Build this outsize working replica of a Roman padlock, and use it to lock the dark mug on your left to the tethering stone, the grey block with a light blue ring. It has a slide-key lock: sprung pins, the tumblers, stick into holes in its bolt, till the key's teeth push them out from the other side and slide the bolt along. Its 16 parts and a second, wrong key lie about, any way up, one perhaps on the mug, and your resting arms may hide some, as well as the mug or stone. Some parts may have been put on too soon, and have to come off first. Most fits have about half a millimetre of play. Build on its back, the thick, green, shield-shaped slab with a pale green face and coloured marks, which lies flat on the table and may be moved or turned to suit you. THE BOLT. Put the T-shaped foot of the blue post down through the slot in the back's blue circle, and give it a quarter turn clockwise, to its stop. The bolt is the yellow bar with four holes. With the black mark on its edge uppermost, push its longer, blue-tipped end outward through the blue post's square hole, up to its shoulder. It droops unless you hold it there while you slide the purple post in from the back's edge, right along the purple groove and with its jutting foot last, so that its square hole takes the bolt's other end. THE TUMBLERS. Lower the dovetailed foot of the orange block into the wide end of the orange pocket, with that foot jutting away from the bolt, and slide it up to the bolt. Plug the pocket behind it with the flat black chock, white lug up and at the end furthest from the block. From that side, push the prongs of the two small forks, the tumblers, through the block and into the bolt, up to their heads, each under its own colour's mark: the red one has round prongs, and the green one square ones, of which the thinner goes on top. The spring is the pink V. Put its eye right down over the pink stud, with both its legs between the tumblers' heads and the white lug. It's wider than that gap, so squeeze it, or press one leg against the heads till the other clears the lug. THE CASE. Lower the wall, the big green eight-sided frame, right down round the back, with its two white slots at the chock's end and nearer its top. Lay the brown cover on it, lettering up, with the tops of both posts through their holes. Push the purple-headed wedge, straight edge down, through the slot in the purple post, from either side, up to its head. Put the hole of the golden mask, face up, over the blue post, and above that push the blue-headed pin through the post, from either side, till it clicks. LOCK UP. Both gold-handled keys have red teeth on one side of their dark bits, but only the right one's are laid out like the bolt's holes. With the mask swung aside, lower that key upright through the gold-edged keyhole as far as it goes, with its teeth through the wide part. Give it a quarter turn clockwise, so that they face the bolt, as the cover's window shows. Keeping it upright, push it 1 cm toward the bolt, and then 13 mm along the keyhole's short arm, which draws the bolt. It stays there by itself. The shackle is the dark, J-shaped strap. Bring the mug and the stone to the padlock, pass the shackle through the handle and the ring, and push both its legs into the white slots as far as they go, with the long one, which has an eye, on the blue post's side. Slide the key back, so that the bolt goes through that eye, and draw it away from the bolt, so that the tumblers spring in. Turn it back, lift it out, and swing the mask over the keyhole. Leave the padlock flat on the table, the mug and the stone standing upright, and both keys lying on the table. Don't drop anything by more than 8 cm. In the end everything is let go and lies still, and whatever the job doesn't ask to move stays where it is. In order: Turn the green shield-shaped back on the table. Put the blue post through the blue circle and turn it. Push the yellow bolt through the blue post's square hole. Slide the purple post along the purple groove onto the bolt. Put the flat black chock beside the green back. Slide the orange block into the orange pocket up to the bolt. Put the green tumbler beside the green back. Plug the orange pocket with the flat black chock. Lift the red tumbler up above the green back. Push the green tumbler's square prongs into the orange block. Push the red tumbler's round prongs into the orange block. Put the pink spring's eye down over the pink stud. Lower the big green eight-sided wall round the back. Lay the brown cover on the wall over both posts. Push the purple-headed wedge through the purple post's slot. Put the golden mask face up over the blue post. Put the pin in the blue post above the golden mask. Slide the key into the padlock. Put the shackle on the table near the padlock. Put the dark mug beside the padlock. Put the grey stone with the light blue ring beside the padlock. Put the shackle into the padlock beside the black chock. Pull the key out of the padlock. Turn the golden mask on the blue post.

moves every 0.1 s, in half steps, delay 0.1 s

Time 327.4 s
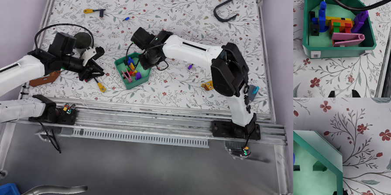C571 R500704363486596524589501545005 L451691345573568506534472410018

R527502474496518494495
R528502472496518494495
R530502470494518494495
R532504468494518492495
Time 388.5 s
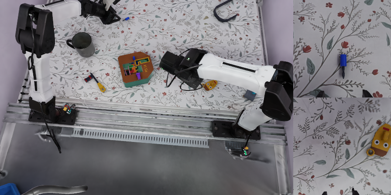C571 R547691340528590534576501435027 L461702428561571535551499414041

R593512482503540490500 L510496503
R591512481503540490500 L510496501
R581510481503534490500 L508496502
R581510481503534490500 L508498500
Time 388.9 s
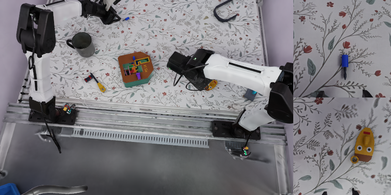C571 R556693338534589530564501423027 L462701428561571536551500414041

R571508484503528490500 L508498500
R561510488503522490500 L506500500
R553514489501516490500 L502500500
R550516493501514490500
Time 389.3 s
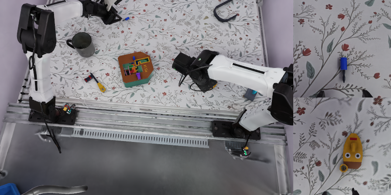C571 R561695337538588527557501418027 L463701428561570536550501414041

R546516495502512492500
R540514500504510494500
R540514500504510494500
R538514500504510494500
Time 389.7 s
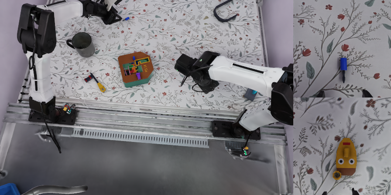C571 R564697337540588525554500416027 L463701428561570536550501414041

R534510500504508494500
R530506498504506494500
R526504498504506494500
R526502496502506494500
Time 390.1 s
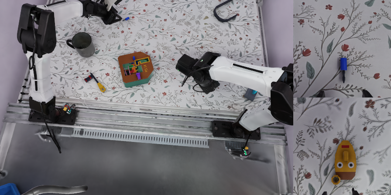C571 R565698337540588526553500415027 L463701428561570536550501414041

R526502496502506494500
R528502496502506494500
R524500497502506494500
R516498497
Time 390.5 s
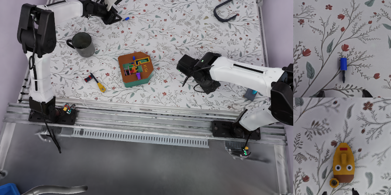C571 R568699337542587525552500415027 L463701428561570536550501414041

R508498500
R506500498
R504500496
R504500496
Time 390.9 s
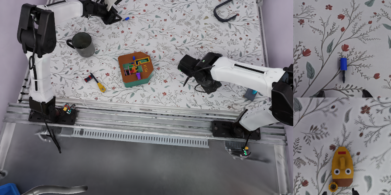C571 R568698337543587526551501414027 L463701428561570536550501414041

R502500496
R502500496
hold
hold
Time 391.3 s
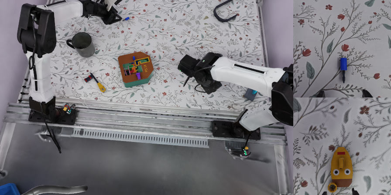C571 R568698337543586526551500414027 L463701428561570536550501414041

hold
hold
hold
R504512504 L508506504496500504491
R510522505 L516512507494500508491
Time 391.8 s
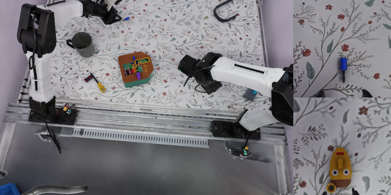C571 R569698337544586525551499414027 L463701429561570536550501414038

R517534509 L521520511491500513494
R513538517502498504500 L524530503487500515500
R507536524504496506500 L524534497485500517500
R502534526504494506500 L520536495483498519500
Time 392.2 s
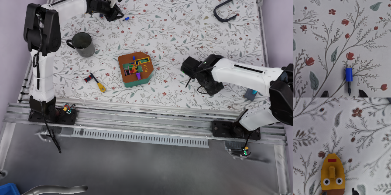C571 R573703336545586523549497413027 L467702433558573535550502413032

R500530526504494506500 L516534495483498519500
R498530526504494504500 L514532495483498519500
R497524522504494504500 L507530488485498517500
R493518518504494502500 L503528486485496515500
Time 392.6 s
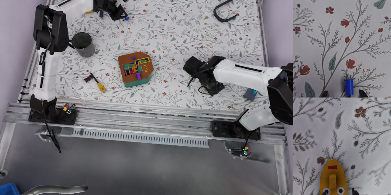C571 R574706338544587524549499413027 L471705435553578533550502413032

R493514514502494502500 L503528484485496515500
R493510514502494500500 L503522490489498513500
R495510512 L505520490489498513500
R495510510 L503522488487498515500
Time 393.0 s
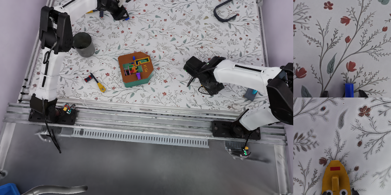C571 R574707338543587525550500413027 L472707435549581531551501414032

R496508508 L503522488487498515500
R498504506 L503522488487498515500
R498502504 L499522480489498513500
L497518480490498509500
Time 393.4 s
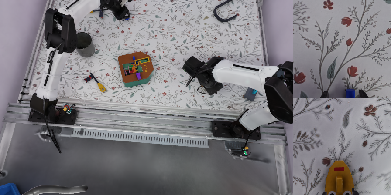C571 R573708340542587526551500414027 L473708437546584529551502414032

L495514480490498507500
L495512482492500504500
L495512484492500504500
L497510486494500504500
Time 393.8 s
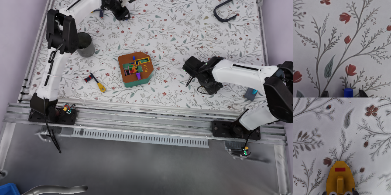C571 R573708340543587526551500414027 L473709436545585528551501414032

L497508488494500504500
L499508490
L502506494
L502502498
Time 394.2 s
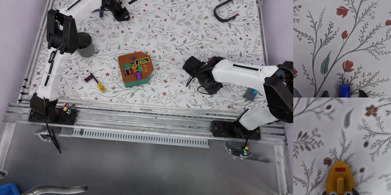C571 R573708340543587526551500414027 L472710434543587526551500414032

hold
hold
L500496504
L500496504
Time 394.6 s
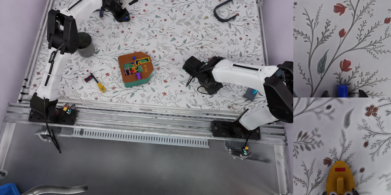C571 R573708340543587526551500414027 L473710434543587525551500414032

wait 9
R504504502 L502502504
R506510504 L502504504
R506512504 L504506504
R506516504 L504508504
R506520506 L504510504
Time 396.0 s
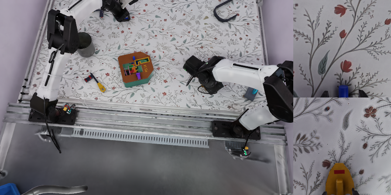C571 R574709340543587525550500414027 L473711434543587525551500414032

R506520506 L504510504
R504516506 L506506504
R500512506 L504502504
R498508504 L504500504
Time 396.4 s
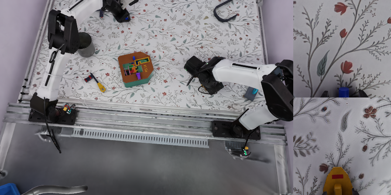C571 R575710340543587525550500413027 L473712434543587525551499414032

R500508504 L504500502
R500508502 L504502502
R500508502 L504502502
R500506502 L504502502
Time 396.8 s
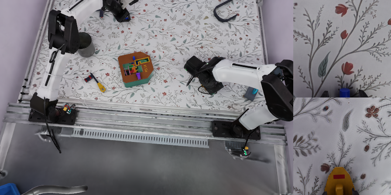C571 R575711340543587525550500414027 L473712435543587525551500414032

R500504502
hold
hold
hold
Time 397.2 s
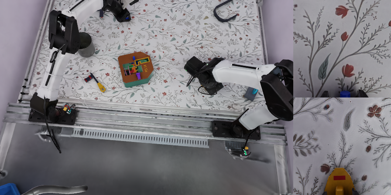C571 R575711341543587526551500414027 L473712435543586526551500414032

hold
hold
R500500500500500500473 L498500498500500500468
R500500500500500500473 L498500498500500500468
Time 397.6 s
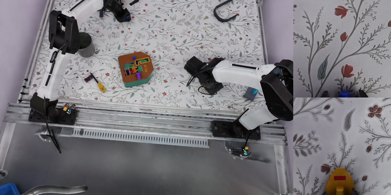C571 R575711341543587526551500414015 L473712435543586526551500414019

R500498500500500500485 L498500498500500500481
R500498500500500500493 L498500498500500500491
R500498500500500500493 L498500498500500500490
R500500500500500500493 L498500498500500500490
hold
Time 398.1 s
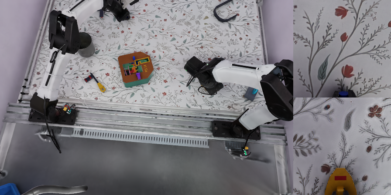C571 R575711341543587526551500414007 L474712435543586526551500414010

L498500496
L498500496
L498500494
L496500494
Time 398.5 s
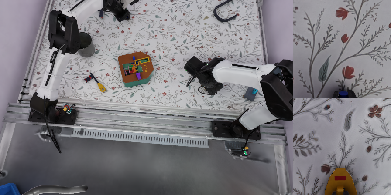C571 R575711341543587526551500414007 L474712435544586527551501414010

L496500494
L496500494
L498502494
L498502494
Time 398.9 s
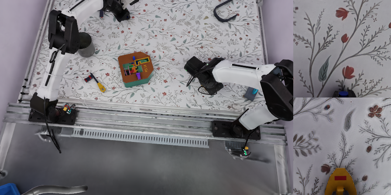C571 R575711341543587526551500414007 L474712435544586527551501414010

L498500494
L498500494
L498502496
L498500496
L498500496
L498500496
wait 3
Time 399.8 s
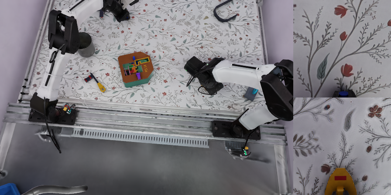C571 R575711341543587526551500414007 L473712434543586526551500414010

hold
R500484500 L500488500
R498470500 L498476498
R486448507498494502493 L494456496
R471426518498488504493 L490436495
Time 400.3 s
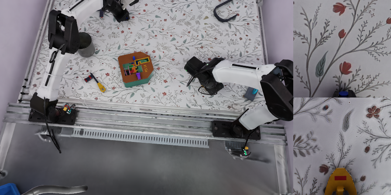C571 R575709341543587525552499415007 L472712432542588523551498414010

R444422535496474508493 L489420483508504494491
R430432538494464508493 L491406477515506489491
R436454528490464505493 L497404480521508487490
R429464524486460505493 L505402484529514480491
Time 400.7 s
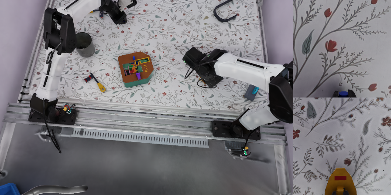C571 R569700347538587531560502420007 L468707424539590518551495414010

R417472525484456505493 L509412485533518476490
R423478521486460507493 L509436485527518478490
R415478523488456509493 L509436481529518476490
R411476521488452509493 L509430481531520474491
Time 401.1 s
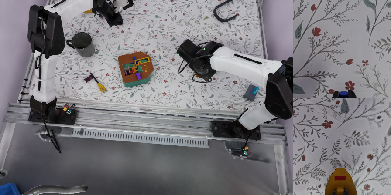C571 R560696352532588534573499432007 L467700417544588520546497411010

R417480521488458509493 L507438484529518476491
R407478524490456509493 L507428482531518474490
R405478522490452509493 L505426482532520472491
R415480517492458508493 L503440484529518476491
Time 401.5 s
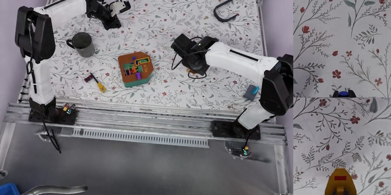C571 R551694357525590536585498447007 L464696408549585520541498409010

R407476518493454510493 L503440478531520474490
R401474520495452510493 L504440474533520474491
R411478517495458510493 L505450478527518476490
R403476516497454510493 L502446472529520474491
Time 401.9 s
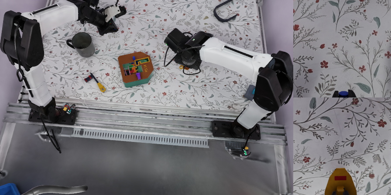C571 R541691361517591539593498464007 L461693399554582520535500406010

R399476514497450510493 L502444472530522472491
R409476513499458510493 L500458474527520476490
R399474512499454510493 L502456468529520476490
R395472512501450510493 L504454466531522474491
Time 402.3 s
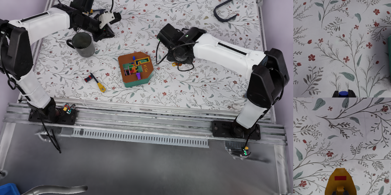C571 R532689364511591540598497481007 L459689392560577521529503404010

R407474512501458512493 L502464472527520476490
R398472510501454512493 L500462466527522474491
R394470510503450512493 L500464464531522474491
R402472510503458512493 L502472468525520476490
